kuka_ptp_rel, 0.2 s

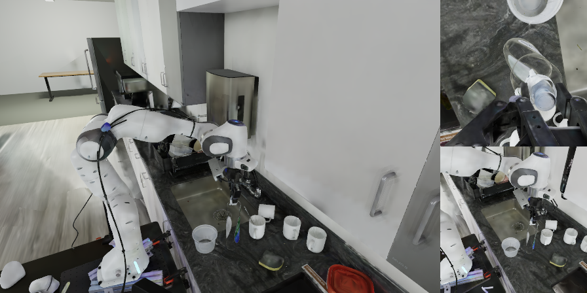R joints 1 -18 -19 -127 -6 110 -1, 437 -157 414, 0 1 -100, 27 96 0, 30. Camera -8 -901 1054, 41 81 -42, 89 -46 0

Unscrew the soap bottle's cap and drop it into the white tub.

PTP_REL {A1 -0.01, A2 0.13, A3 -0.01, A4 -0.34, A5 0.00, A6 0.46, A7 0.01}
GRIP(0.0)
